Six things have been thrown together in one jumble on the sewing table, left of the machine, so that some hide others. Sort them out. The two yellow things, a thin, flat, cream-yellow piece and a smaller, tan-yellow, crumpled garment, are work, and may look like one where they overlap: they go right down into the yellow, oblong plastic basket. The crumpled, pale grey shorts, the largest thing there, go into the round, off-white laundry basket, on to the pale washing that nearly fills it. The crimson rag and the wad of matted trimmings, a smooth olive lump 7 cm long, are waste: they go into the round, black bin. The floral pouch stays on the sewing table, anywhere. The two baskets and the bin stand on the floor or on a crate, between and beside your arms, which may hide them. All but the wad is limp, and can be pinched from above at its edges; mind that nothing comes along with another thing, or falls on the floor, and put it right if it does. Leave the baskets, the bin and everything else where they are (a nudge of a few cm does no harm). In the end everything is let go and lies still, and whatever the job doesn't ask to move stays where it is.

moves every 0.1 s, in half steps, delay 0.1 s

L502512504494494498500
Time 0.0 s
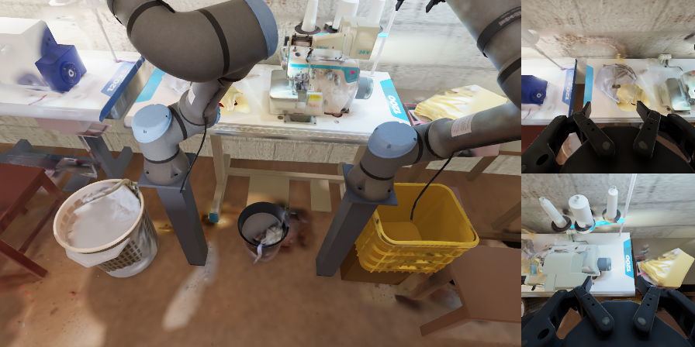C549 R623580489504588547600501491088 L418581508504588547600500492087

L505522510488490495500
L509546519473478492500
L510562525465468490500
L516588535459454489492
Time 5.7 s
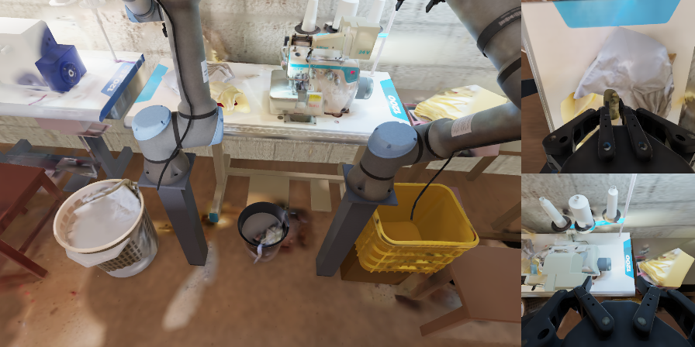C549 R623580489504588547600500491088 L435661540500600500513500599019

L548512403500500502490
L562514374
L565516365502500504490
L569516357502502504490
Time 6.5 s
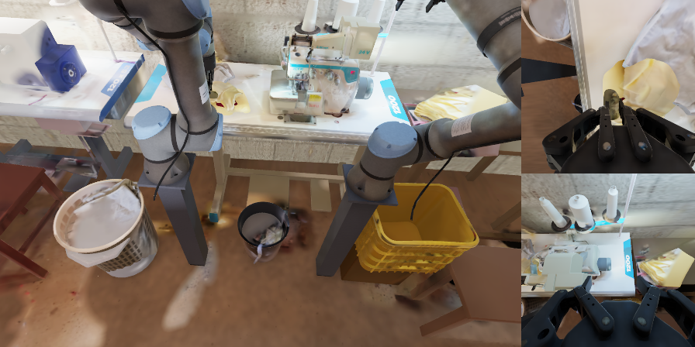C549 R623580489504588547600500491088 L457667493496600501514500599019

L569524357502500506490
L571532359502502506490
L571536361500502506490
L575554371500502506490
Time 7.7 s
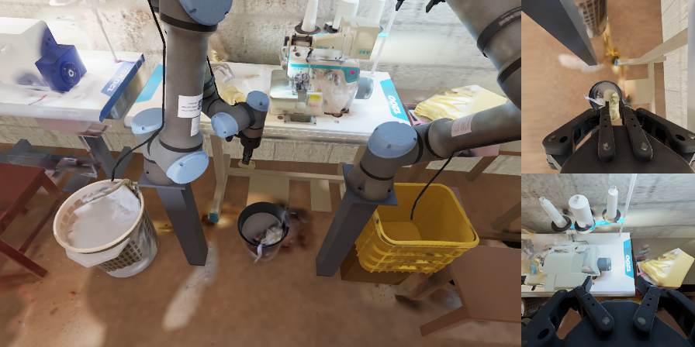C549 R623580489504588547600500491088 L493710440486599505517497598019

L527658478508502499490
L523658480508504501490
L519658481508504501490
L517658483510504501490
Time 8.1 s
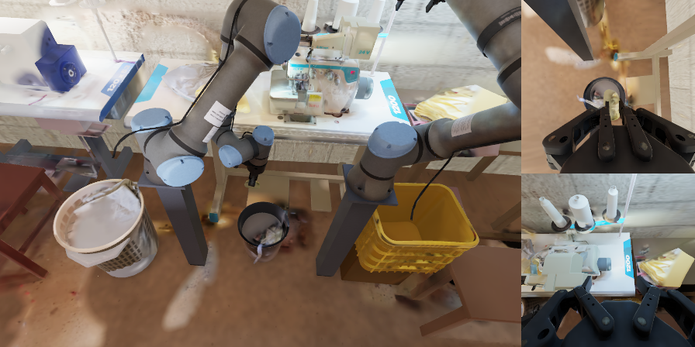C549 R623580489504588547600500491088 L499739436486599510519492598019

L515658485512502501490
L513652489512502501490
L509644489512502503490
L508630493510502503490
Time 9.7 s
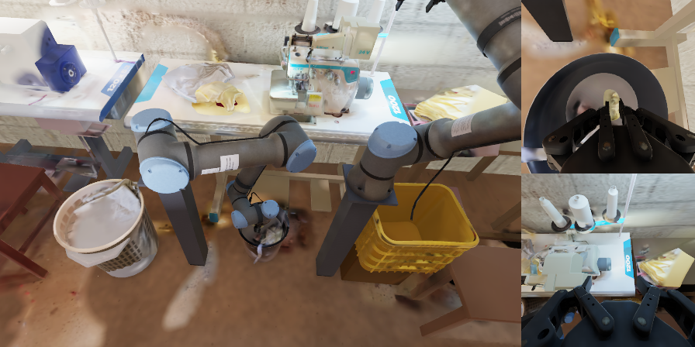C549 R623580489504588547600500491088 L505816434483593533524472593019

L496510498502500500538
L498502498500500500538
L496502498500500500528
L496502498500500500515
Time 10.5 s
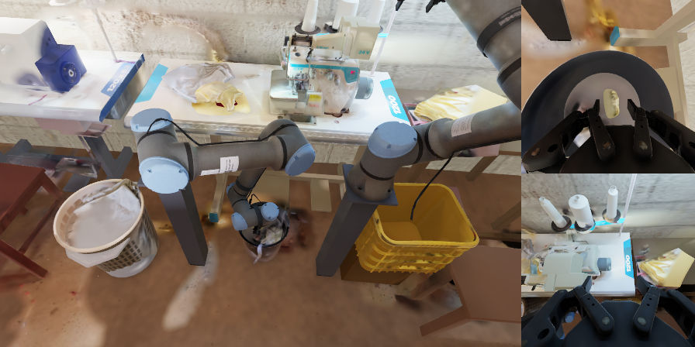C549 R623580489504588547600500491088 L505818434483593534524471593057

hold
L502482496
L504464494
L505424492496502500500
L506398494494502500500
L498366498488504499500
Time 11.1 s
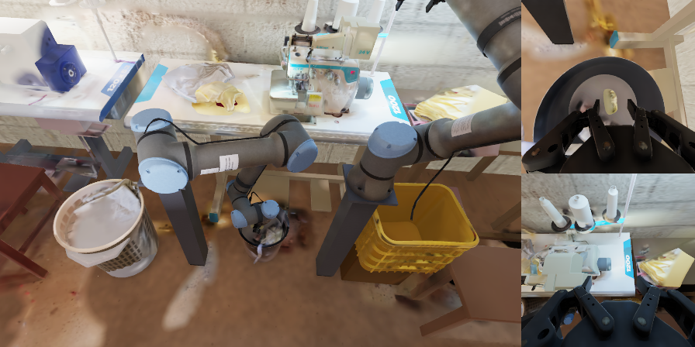C549 R623580489504588547600500491088 L504807432482593532526473593057

L492354505484504497500
L486346507482506497500
L488346507482508497500
R482496493496500500500 L487346509484508499500
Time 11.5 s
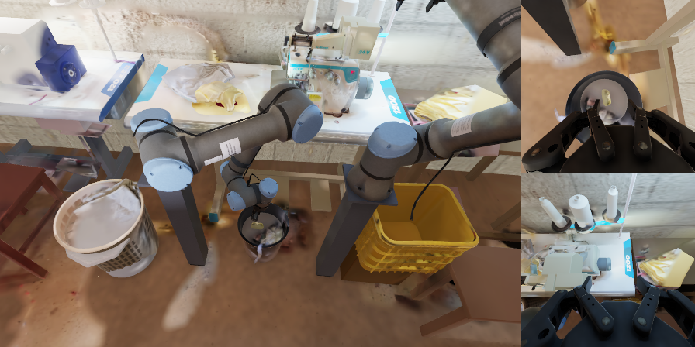C549 R623580489504588547600500491088 L502780433484596522529483594057

R463492486492500501500 L487346509484508499500
R424486473484498501500 L483346511486506499500
R399484463480498501500 L483346511486506499500
R367488453474496500500 L481346513486508501500
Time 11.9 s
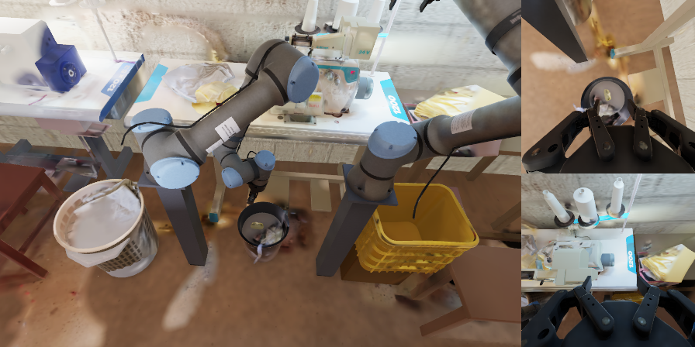C549 R614579486503591541600500491088 L499755434485598514533491594057

R354496450474494500500 L481348515488508503500
R346508452474492500493 L477348518488510503500
R347516454478494499493 L475348520488508503500
R347528458480492497489 L470350524488510503500
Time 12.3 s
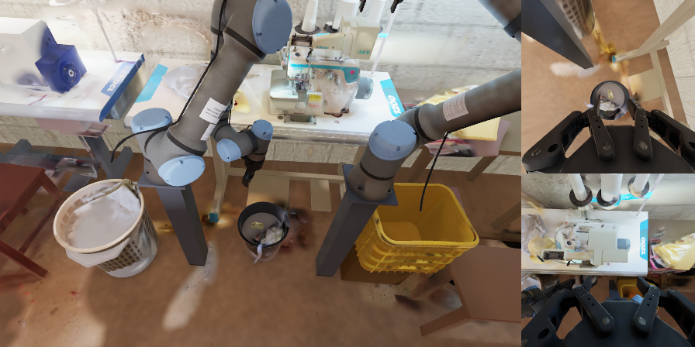C549 R584580476502597524600499495081 L494723437483598506539501592057

R347534460482492497500 L464350527490510501500
R350544468484490499493 L454356531492512499500
R348550474486490499500 L446360536494512498500
R348558482490488499493 L433374549494512496500
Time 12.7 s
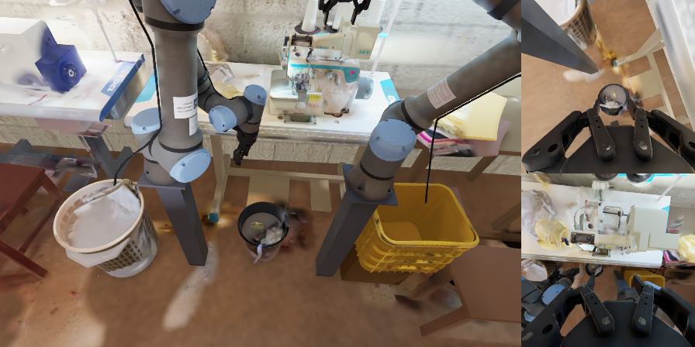C549 R559586470502599514600498500075 L487699441483599502544506589057

R351562484490488497500 L422382561496512494500
R353564490492486499493 L411404580497512490500
R353566494492486499500 L406420591499512490500
R356570508494484498494 L405442605499510490500
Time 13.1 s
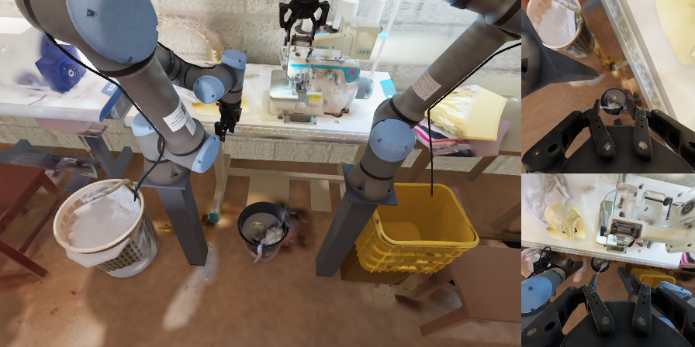C549 R532597468503600508600497509068 L472679453487599500552507585057

R359574516494482496500 L405454611499510492500
R370582539496478498494 L406466619499508492500
R378586556496476498500 L406470621500508494500
R403592585496474500494 L408478622500508494496
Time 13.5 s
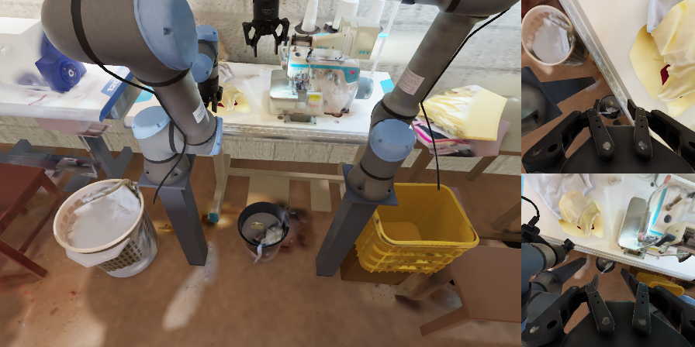C549 R506611472503600505598496521062 L454671474492600500557504582057

R419592600494472500500 L408480624500508494500
R440594614494470500495 L408484624500508494495
R446592620496470500500 L408482624500508496500
R456594623496470502500 L408484624500508496500
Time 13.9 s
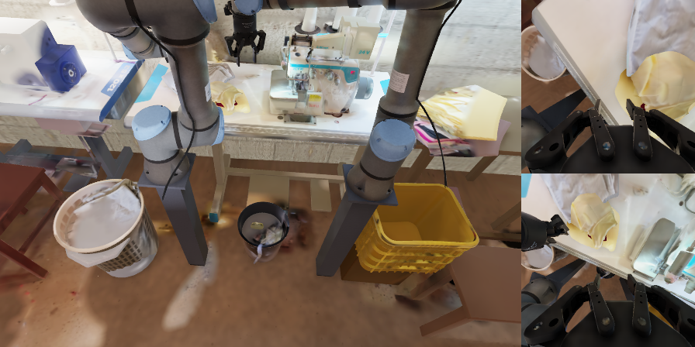C549 R491631494502600503591497541055 L435667499496600500562503578052

R458594625496470502500 L408484624500508496500
R460594627496470502500 L408486624500508496500
R460594627498472500500 L410488624500508496500
R468586614498474502500 L417490612500506496500
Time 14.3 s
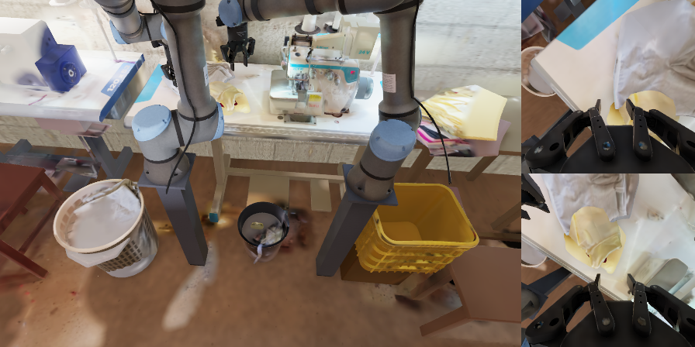C549 R484646514501600501583499556055 L421665520498600500566502576052

R471578604498476500500 L427490599500506496500
R479556576498482502495 L449492570
R484540553500488500495 L463494551
R493518522500496500495 L483498521
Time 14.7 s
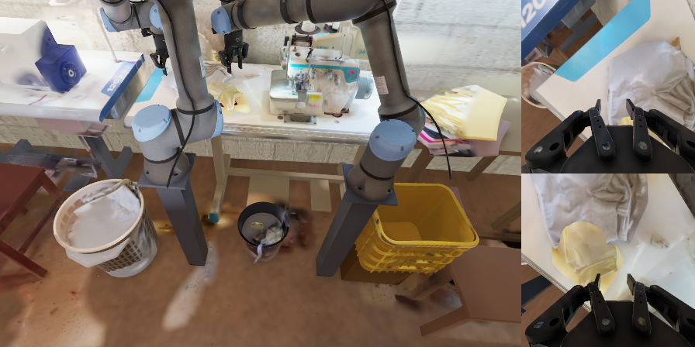C549 R479659532500600500574500567050 L408663537500600500568500573052

R497508510 L491498509
hold
hold
hold
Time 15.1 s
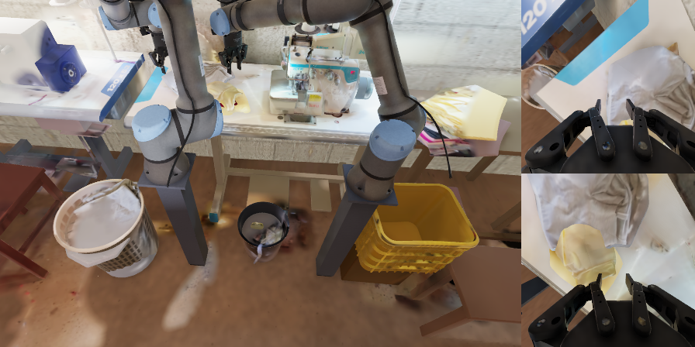C549 R478660533500600500573500568050 L407663538500600500568500573052

R502518502
R502534502
R502564502
R502582502
R502586502
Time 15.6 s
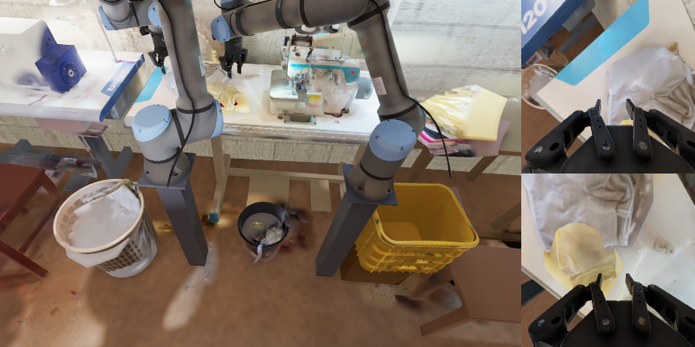C549 R478669534500600500574500568050 L407663538500600500568500573052

R502574502
R502552500
R502536500
R502518500500500500460
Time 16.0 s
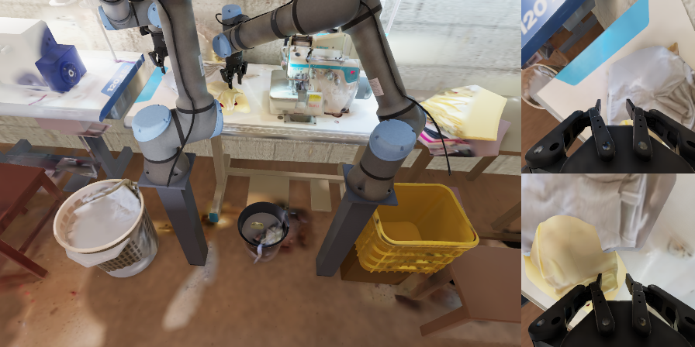C549 R478679534500600500574500568050 L407663538500600500568500573052

R502510500500500500460
R502504498500500500460
R502502498500498500468
R502502498500498500484
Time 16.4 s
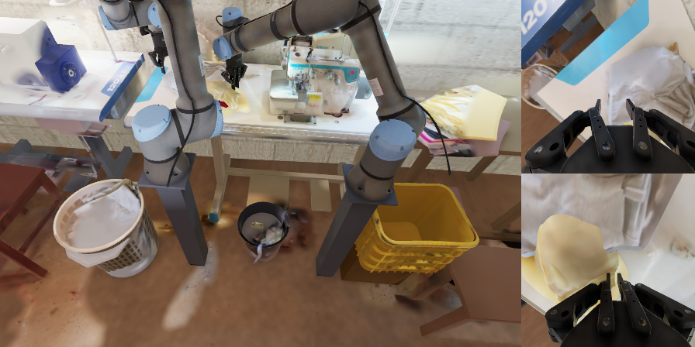C549 R479681534500600500574500568013 L407663538500600500568500573052

R502500500500500500490
R500500500500500500491
R500498500500500500491
hold
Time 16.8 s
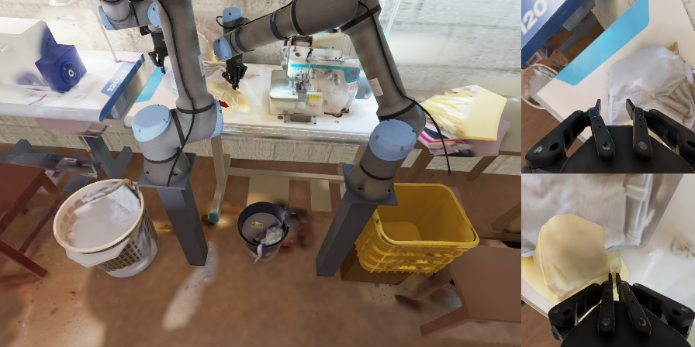C549 R479681534500600500573500568009 L407663538500600500568500573052

hold
hold
R500482500
R500464500
R496428496
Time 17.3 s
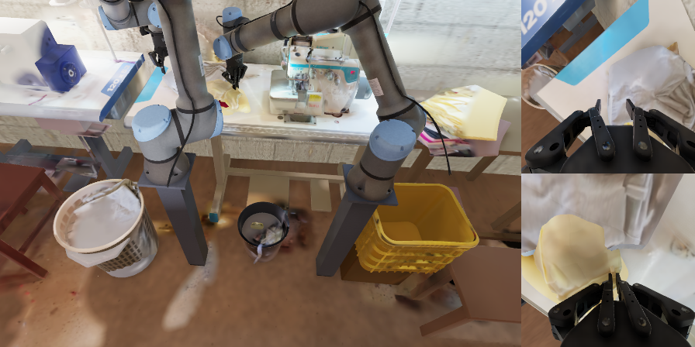C549 R479680534500600500573500568009 L407663538500600500568500573052

R489404493
R483380487
R479376483
R479370481
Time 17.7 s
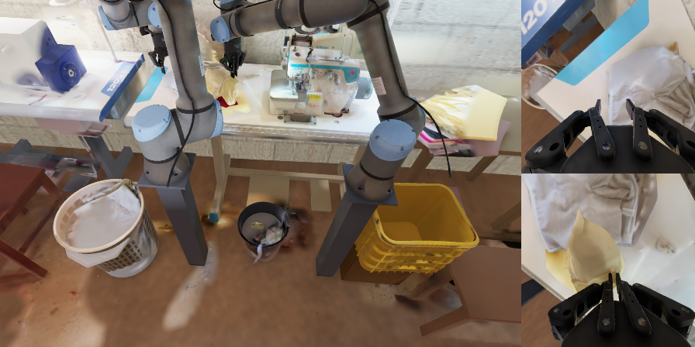C549 R477659532500600500573500568009 L407663538500600500568500573052

R479372481
R479380483
R481390485
R485418489
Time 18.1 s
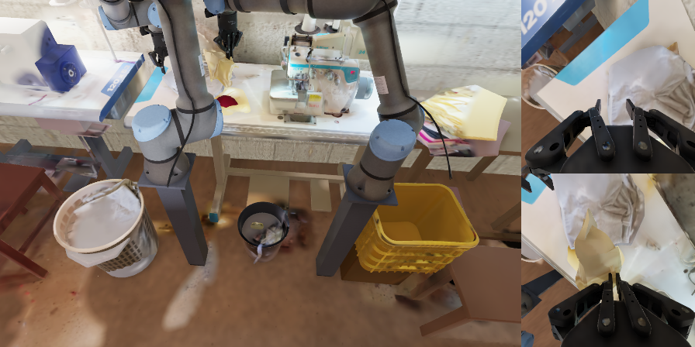C549 R474638529500600500573500568009 L407663538500600500568500573052

R489440491
R494472494
R496486496
R498498498
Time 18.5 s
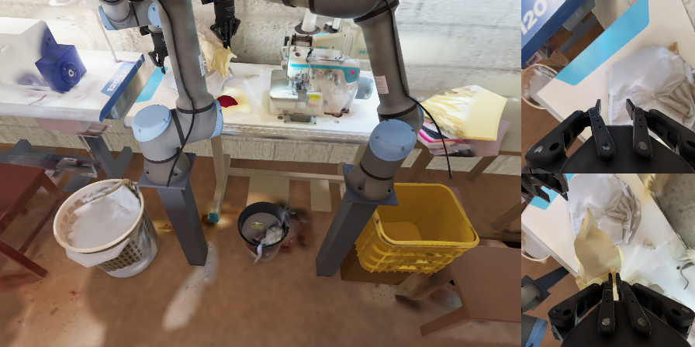C549 R473630528500600500573500568009 L407663538500600500568500573052

hold
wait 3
R509500483
R518502467500498502492
R533504430500496504492
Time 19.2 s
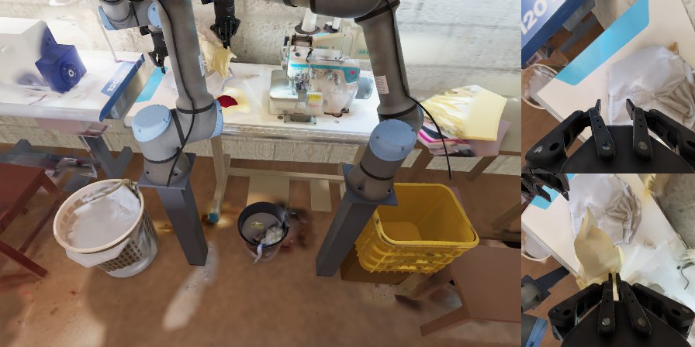C549 R474630525500600500573500568009 L407663538500600500568500573052

R544506405500494504492
R556506374502492504492
R559506364504492504492
R562508355504490502492
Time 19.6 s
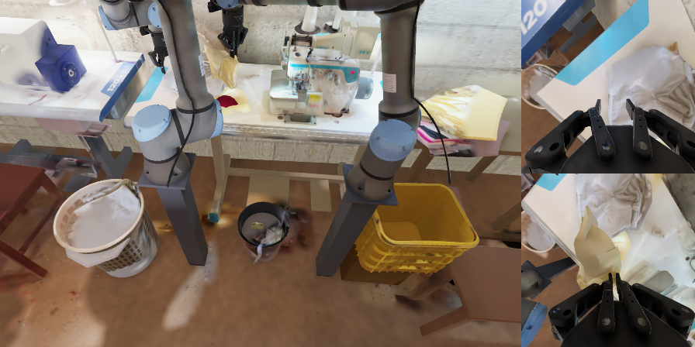C549 R483631504497600502570501572009 L407663538500600500568500573052

R563508357504492500492
R571510361504490500492
R577510365504490500492
R592512376504490498492
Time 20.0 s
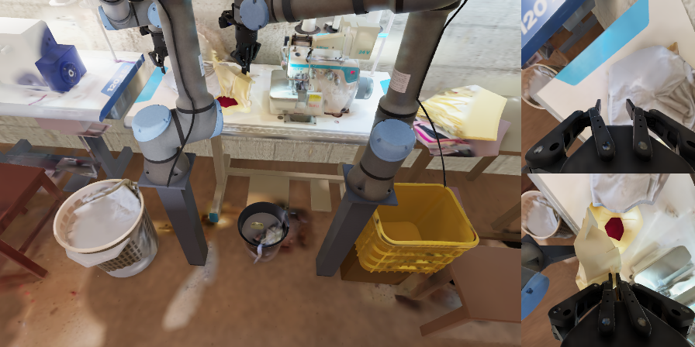C549 R494633481497600504566499575009 L407663538500600500568500573052

R600512383504490496492
R618512400502490496492
R626514409500490498492
R640516428500490498492
